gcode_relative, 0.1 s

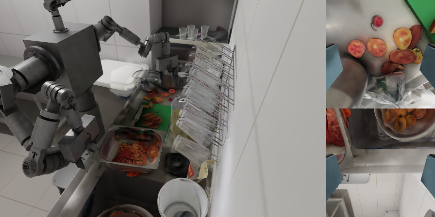R 314 -411 266, -1 -1 -100, -1 -100 1, 82. L 419 406 190, 3 -2 -100, -66 -75 0, 82. Camera 726 -793 888, -21 75 -63, 96 27 0

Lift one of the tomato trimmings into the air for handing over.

T2 G91 G1 X-0.1 Y3.2 Z-13.2 A0.0 B0.0 C-5.5 S82.0
